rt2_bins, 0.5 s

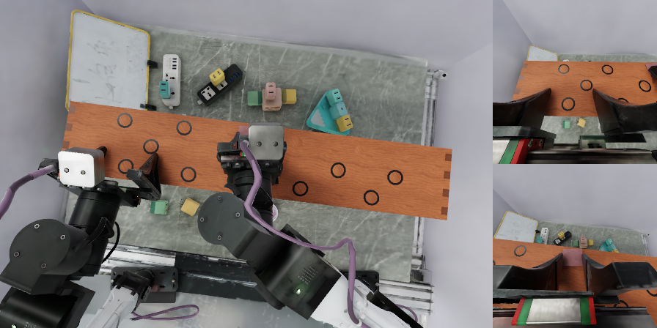R 379 -3 390, 94 2 -34, 3 -100 1, 43. L 343 215 387, 93 -9 -35, -10 -100 0, 91. Camera 298 8 853, 7 -1 -100, 2 -100 1

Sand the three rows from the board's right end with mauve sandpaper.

0 122 92 121 121 132 113 175 128 128 128 128 128 128 1
